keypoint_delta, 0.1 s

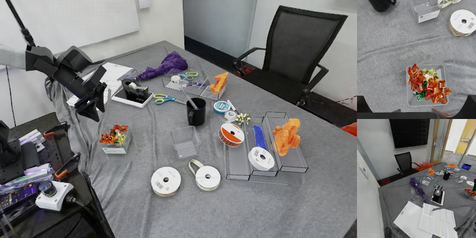R -325 470 561, 55 84 -4, -10 1 -99, 50. Camera 623, -4 67 74, 100 6 0

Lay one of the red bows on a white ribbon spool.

R499508498495504489494501498
